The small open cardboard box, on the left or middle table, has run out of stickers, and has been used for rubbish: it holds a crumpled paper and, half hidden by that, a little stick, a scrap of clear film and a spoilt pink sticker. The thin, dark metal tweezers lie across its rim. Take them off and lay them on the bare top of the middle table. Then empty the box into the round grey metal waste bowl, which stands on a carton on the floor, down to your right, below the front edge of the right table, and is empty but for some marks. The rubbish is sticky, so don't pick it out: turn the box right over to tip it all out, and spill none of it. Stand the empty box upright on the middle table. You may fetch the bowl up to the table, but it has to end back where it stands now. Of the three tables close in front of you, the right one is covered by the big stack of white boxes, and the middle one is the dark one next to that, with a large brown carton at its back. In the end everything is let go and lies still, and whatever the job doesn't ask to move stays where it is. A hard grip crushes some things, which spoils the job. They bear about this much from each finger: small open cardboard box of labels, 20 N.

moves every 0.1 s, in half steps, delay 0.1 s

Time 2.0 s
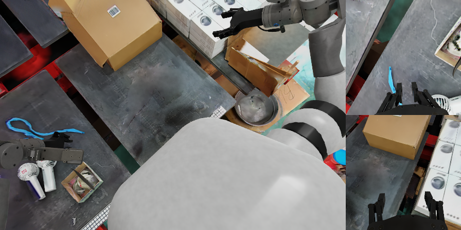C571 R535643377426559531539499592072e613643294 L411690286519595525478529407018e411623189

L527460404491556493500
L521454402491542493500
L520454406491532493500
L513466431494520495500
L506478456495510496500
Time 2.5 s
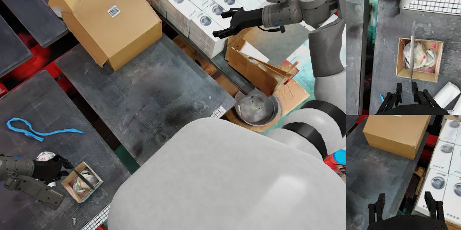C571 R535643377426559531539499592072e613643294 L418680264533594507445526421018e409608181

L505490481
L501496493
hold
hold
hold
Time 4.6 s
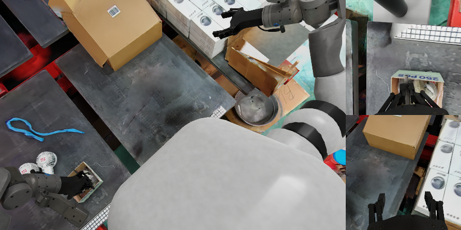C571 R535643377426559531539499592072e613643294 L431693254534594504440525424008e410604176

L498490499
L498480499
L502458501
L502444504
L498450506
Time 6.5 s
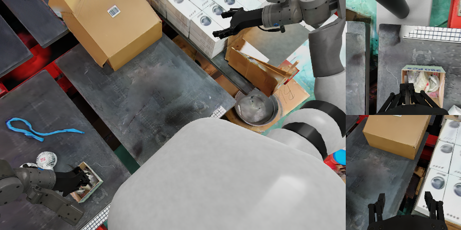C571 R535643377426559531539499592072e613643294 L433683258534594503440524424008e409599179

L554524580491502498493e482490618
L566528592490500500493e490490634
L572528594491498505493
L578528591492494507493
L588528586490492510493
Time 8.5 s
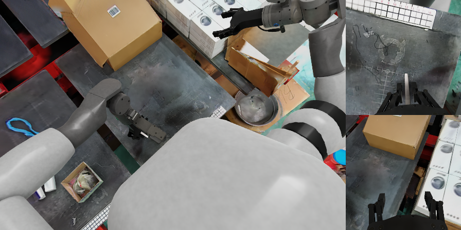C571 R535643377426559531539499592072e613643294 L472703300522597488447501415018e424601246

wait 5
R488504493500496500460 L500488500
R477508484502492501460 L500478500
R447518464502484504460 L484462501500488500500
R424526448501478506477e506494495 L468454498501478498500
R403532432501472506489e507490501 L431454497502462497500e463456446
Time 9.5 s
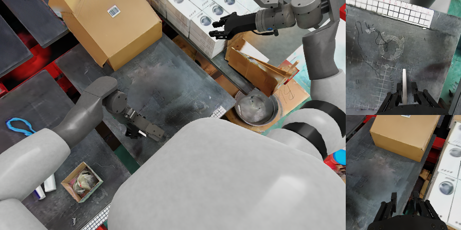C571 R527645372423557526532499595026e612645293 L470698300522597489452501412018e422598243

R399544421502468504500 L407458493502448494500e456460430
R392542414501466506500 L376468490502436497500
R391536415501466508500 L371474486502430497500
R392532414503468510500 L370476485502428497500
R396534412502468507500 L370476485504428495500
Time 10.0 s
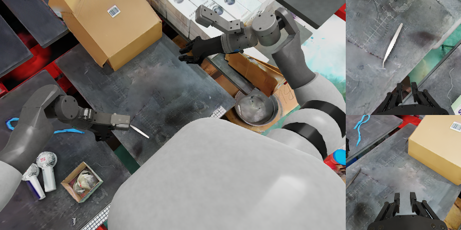C571 R502655353415553505505498600019e610646296 L444690298528596504502503400018e412592225

R397534407502468507500 L368474484502428494500
R399532409504470508500 L365472484504428495500
R400532407504470508500 L365470484502428497500
R401530405504470508500 L366470480502430497500
R402530404504472508500 L366466480504430495500
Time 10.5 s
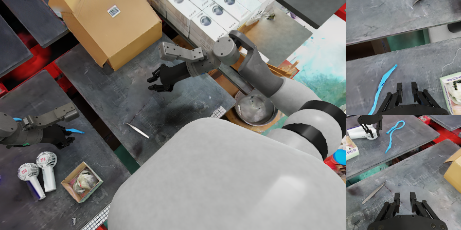C571 R476664331414548484479494598019e601651302 L411684293523595521561502421018e407592206

R404528402507472508500 L368466478504430495500
R405528401507472508500 L379468479502438497500
R405526401507472508500 L394472481501446498500e499516479
R406528399507472508500 L426478488503462500500e498516486
R406526399507472508500 L455488493504476498500
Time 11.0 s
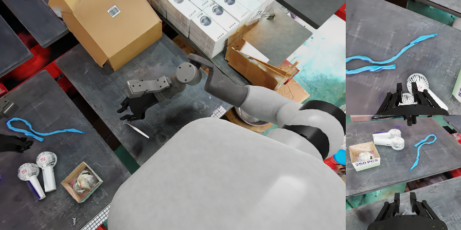C571 R453672307417544466457487589019e583658306 L381677288511594532593501464018e407594198

R407526398508472506500 L481494498501490498500
R409526396511474506500 L492496501
R410526394511474506500 L500498503
R410526394511474506500
R420522407511476506500
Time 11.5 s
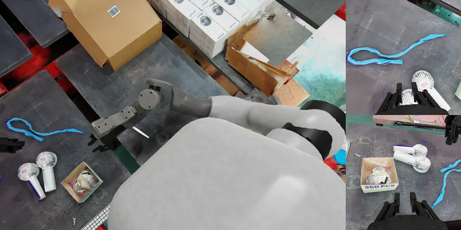C571 R430679281424543451438477575019e560662305 L377676287509594533596501471018e407595197

R429520415509478505500
R451516442508486503500
R467510461506492502500
R484506485
R495500494
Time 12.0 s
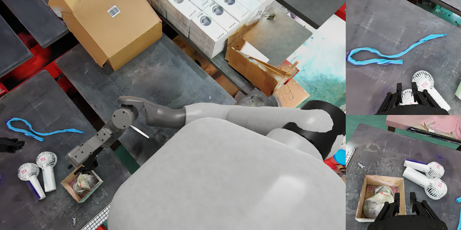C571 R417683265430545444430470565019e544662303 L377676287509594533596501471018e407595197

hold
hold
R494504498501500498500
R491510495501500496500
R482520491503502492500
R477528487505502491500
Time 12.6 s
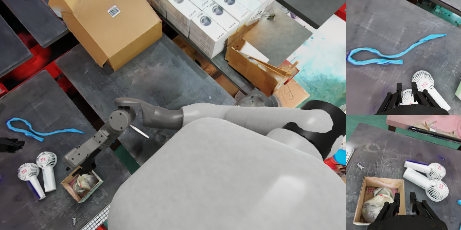C571 R416685265431546445429471565019e542661302 L377676287509594533596501471018e407595197

R472532481503502492500e465486503
R469536481502502494500e464486505
R475534483
R479526484
R487518490
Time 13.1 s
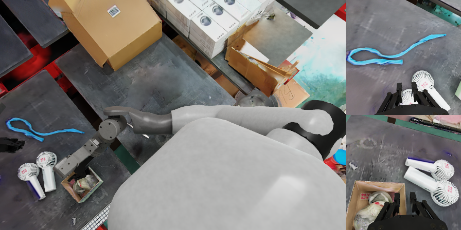C571 R409692261432551447429473565019e535659302 L377676287509594533596501471018e407595197

R492512494
R495504496500500500486e493492512
R497500498500500500486e495492514
R499502504501500498493
R502504504
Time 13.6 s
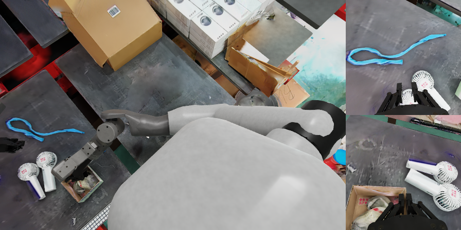C571 R408694259432550447429473565005e533658302 L377676287509594533596501471018e407595197

R502504504
R502504501
R502504501
R502504501
R502504501
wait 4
R500502503508500509500
R500502503516500518500
R503502500513500513500
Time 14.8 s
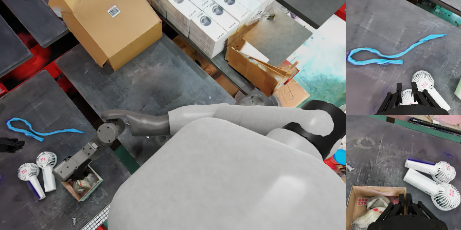C571 R407694260430550449430468564005e533658302 L377676287509594533596501471018e407595197

R504502495503498502506
R502502497
R502502497
R502502497
hold
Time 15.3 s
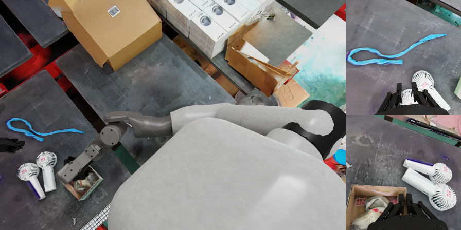C571 R408694260429549450431464563005e534658303 L377676287509594533596501471018e407595197

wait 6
Re496492515
Re496490518
R499500502485500481500
R499498502467502461500
R496496505460502456500
R494492508460502456500
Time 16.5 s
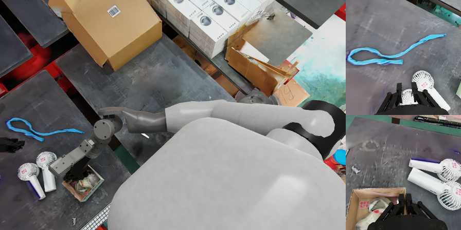C571 R409694258438552441426487566004e530656304 L377676287509594533596501471018e407595197

R491482508478502476506
R485468509495502496500
R489450501499502504506e496482528
R489436501e497480533
R492446504
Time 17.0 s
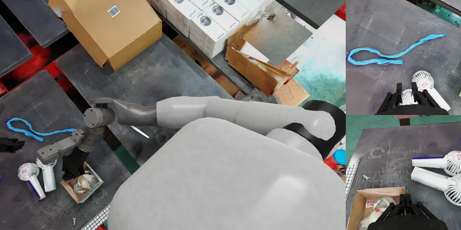C571 R409691259446553434427509567002e524652305 L377676287509594533596501471018e407595197

R491452498
R491468498
R490476500
R492482501
R493482499
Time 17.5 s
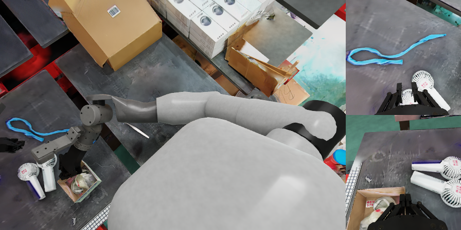C571 R409686260446554435426508567002e524650308 L377676287509594533596501471018e407595197

R493482499
R491482498
R492488501
R496492499
R498494499
R498496499
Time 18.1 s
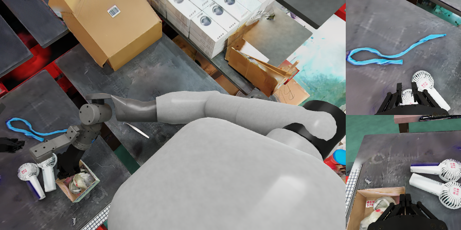C571 R408684260445553435427507567002e524650308 L377676287509594533596501471018e407595197

hold
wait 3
R509498507497502500500
R522498514494506501500
R551498535489514501500
R573496546483518502500
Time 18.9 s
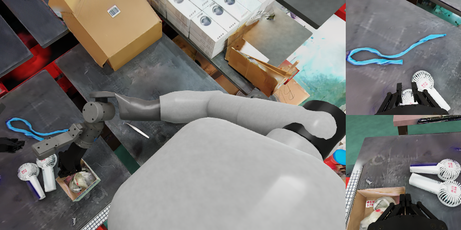C571 R410682262443550435429508569002e530652309 L377676287509594533596501471018e407595197

R596496559480524502500
R608492564478530503500
R618494567479530504500
R619494565479530504500
R618492564482530504500
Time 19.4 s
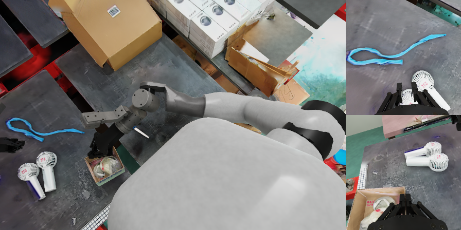C571 R434679278426536443446519582002e563660309 L377676287509594533596501471018e407595197

R619494562483530502500
R620494561486530502500
R621496559486530502500
R624496556489530501500
R624498556490530500500e621432432
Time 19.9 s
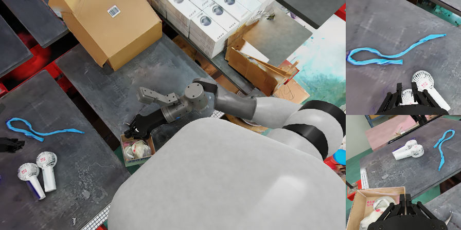C571 R462675294411525461468528590002e598653299 L377676287509594533596501471018e407595197

R625498551488530499500e609424425
R625498551488530499500
R626500547492530497500
R628500544494530495500
R629502539492530497500
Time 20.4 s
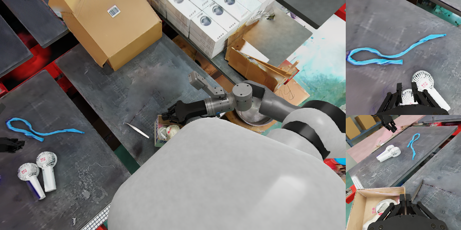C571 R492672309403521485493535593002e622634281 L377676287509594533596501471018e407595197

R630504538494530495500e531422392
R631510534495530494500
R629512532495532494500
R632526526493532492500
R631534521496532492500e473470398
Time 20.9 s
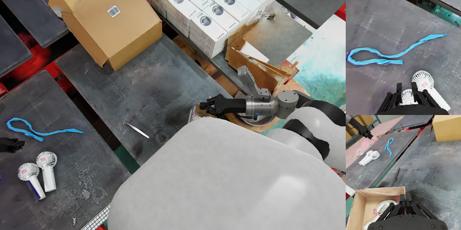C571 R524672319403523510519539590002e628617256 L377676287509594533596501471018e407595197

R629548514499534489500e459490397
R624554513499536489500
R620564505500534487500
R618572498501534483500e453510433
R612580496500534480500e451520439
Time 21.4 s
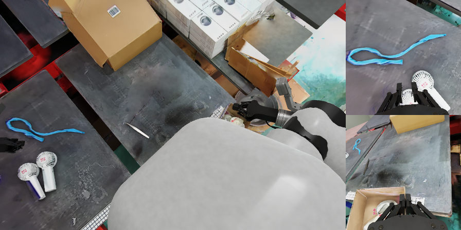C571 R555685322413531538547535581002e620613237 L377676287509594533596501471018e407595197

R608578505500538480500
R602582516500536477500
R599586519500536474500
R595584531501536473500
R593582537501538473500
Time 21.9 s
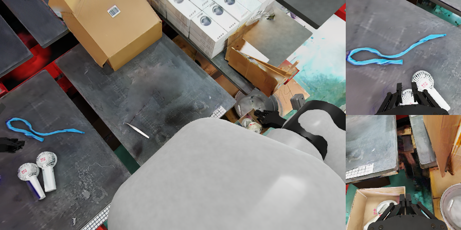C571 R582705325438547563577521560002e612618228 L377676287509594533596501471018e407595197

R579572539501534476500
R569564536502530478500e505524519
R546542526499520484500e517508524
R524530511497510490500
R510516503
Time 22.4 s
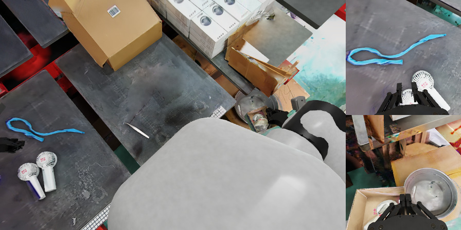C571 R600720334466555576592504538002e610624230 L377676287509594533596501471018e407595197

R500508500
R497504498
R497504498
R497504498
R497504498
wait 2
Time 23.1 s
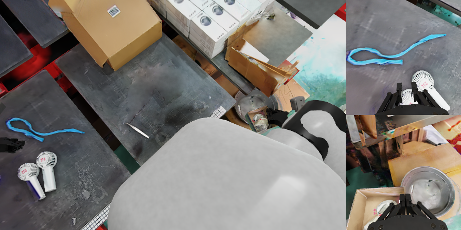C571 R600721334468556576593504537002e610626230 L377676287509594533596501471018e407595197

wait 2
R503508502501502498500
R508518506503506500500
R516538518507514498500
R526554525508520496500e499540530
R529570531509524495500e494554541
R534580534508526493500
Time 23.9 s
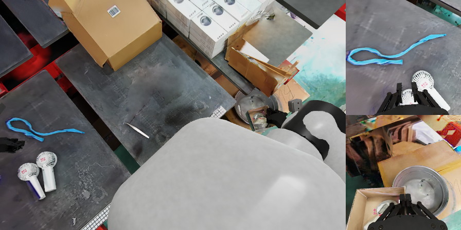C571 R605730338478553582596499526002e608633234 L377676287509594533596501471018e407595197

R534580541506526489500
R534574547505524486500
R535564553500520480500
R537560557494518475500e489546563
R536550558492514471500e494536566
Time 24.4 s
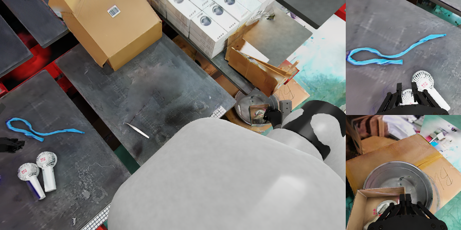C571 R616748348504552585599484505002e602648246 L377676287509594533596501471018e407595197

R531546557490508467500
R523540556487500462500
R517536556485494458500
R508528555483484454500
R502524550481478450500
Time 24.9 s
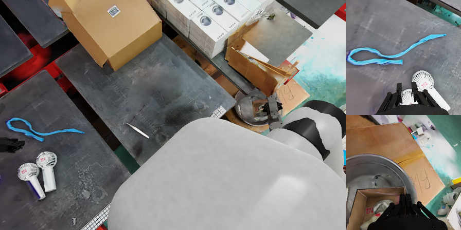C571 R624759361525557579587451508002e601656263 L377676287509594533596501471018e407595197

R500520546482476448500
R495518542481476450500
R490514535481478452500
R487510530483478454500
R486510525483478454500
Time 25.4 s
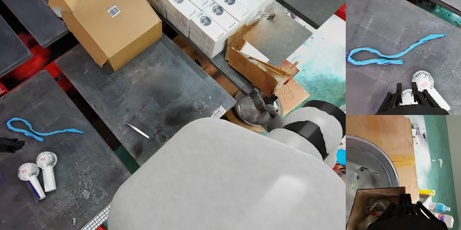C571 R624763371536556575552422534002e598659277 L377676287509594533596501471018e407595197

R486508522484478455500
R482506519486478456500
R481508518485476458500
R476508517485476463500
R475506513486476466500
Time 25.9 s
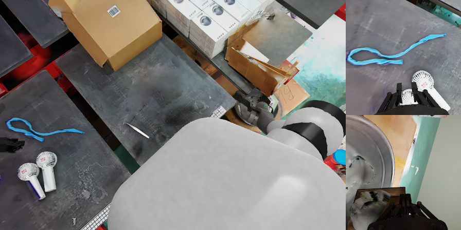C571 R620765376542551575509415552002e592661286 L377676287509594533596501471018e407595197

R471506508485474468500
R471508505485474468500
R472508504486472469500
R470508499486472469500
R471508495486474469500
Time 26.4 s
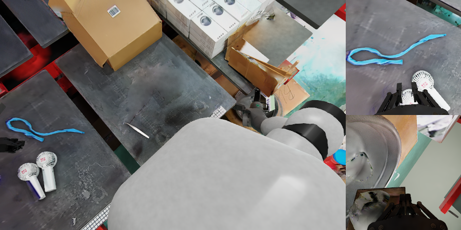C571 R613766377538549578472425560002e588662291 L377676287509594533596501471018e407595197

R469508494486474469500
R471506492488472470500
R475504490491474470500
R480502487492476471500
R477504484492476474500
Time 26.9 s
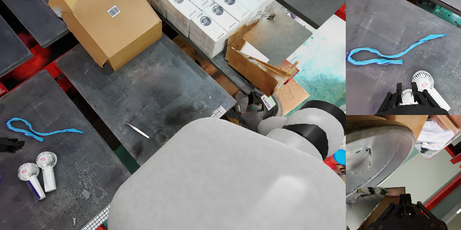C571 R606767376533547582439444556002e587662292 L377676287509594533596501471018e407595197

R479500484496480476500
R484496485499482479500
R485492483502484484500
R486490482504488485500
R490484480507490485500
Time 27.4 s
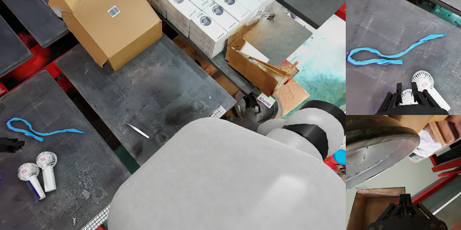C571 R602765373528541587421458545002e587662292 L377676287509594533596501471018e407595197

R489480481508490486500
R491472483513490487500
R491466483514490488500
R495462484517490488500
R500456487519490489500e503504470
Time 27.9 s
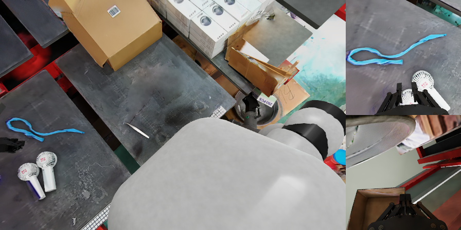C571 R599757371523527594412464532002e587663288 L377676287509594533596501471018e407595197

R504456488517492491500
R517454488517494491500
R512456491516492492500
R511462493515494494500
R509474492511496496500
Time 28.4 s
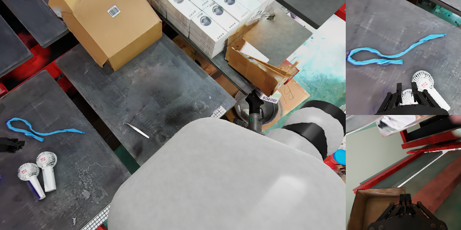C571 R599745370515509598407468517002e589663284 L377676287509594533596501471018e407595197

R511486493505500496500
R511496493
R509500495
R502502494
R501502496
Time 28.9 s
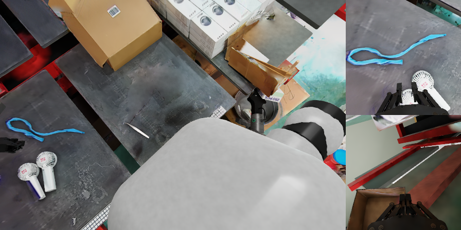C571 R600742369513505599406469514002e589663281 L377676287509594533596501471018e407595197

R502502494
R502502497
hold
hold
hold
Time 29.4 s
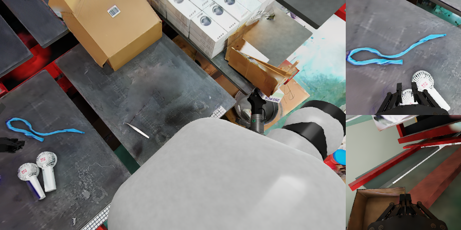C571 R600742369514505599406469515002e590663280 L377676287509594533596501471018e407595197

R499502494497500508500
R500504490496500515500
R497502478491502528500
R499502469485506539500
R492496455478506548500
R489492446473508555500e586434435
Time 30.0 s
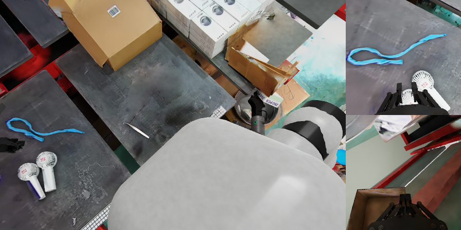C571 R599743364515517597416450522002e600657275 L377676287509594533596501471018e407595197

R482482438467512555500e584420434
R487474432463516555500
R476464433460514555500
R473460431459514552500
R464454432456512550500
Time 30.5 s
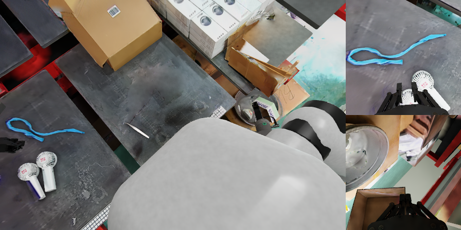C571 R594739348509554583454428552002e620637263 L377676287509594533596501471018e407595197

R463452433455512548500
R454446442455514548500
R452444445453516547500
R443440456456518547500
R440438463457520545500
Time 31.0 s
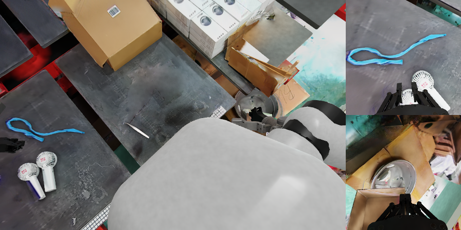C571 R583729332487584553494446584002e629614258 L377676287509594533596501471018e407595197

R441428469459520549500e492468451
R445420473462518552500e482482435
R458404485469520552500
R462392491474520553500
R461390505482518549500e469510435
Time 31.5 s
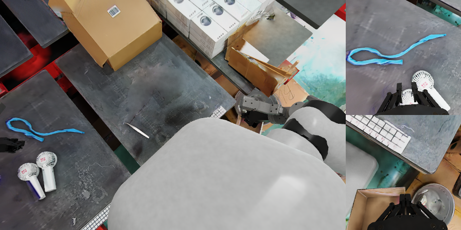C571 R568709323452584526527486595002e627607248 L377676287509594533596501471018e407595197

R455392518489516547500e460538434
R432404548500520543500
R419424561505520536500
R402450571505518529500e471598505
R394470577506520525500e467614520
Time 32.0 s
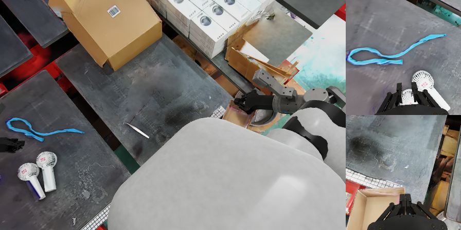C571 R554688331430564531544505590002e621615240 L377676287509594533596501471018e407595197

R384478587508518522500
R386486584506516515500
R388492588505512509500
R392494590505508506500
R407502587505506504500
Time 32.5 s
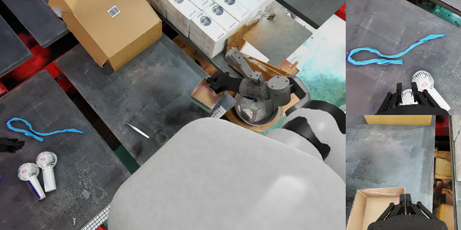C571 R528686352429554545557508582002e613640251 L377676287509594533596501471018e407595197

R420508580503504502500
R443520557
R461526541
R482530519
R492528507
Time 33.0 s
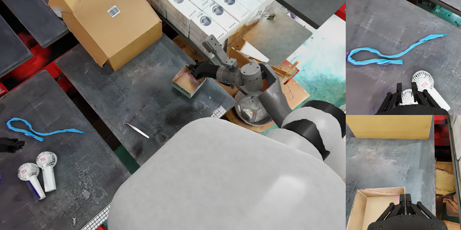C571 R514690367429553547559508580002e605654268 L377676287509594533596501471018e407595197

R497522500
R497516500
R499506502502500501517
R499502502500500500517
R500502500500500500512
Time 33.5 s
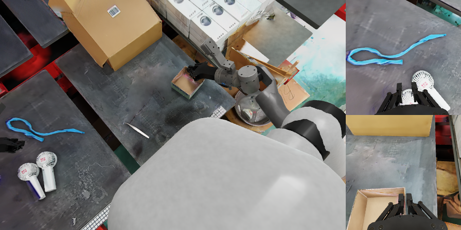C571 R514694367429552547559507580011e604654268 L377676287509594533596501471018e407595197

hold
hold
hold
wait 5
R502490497
R506482495
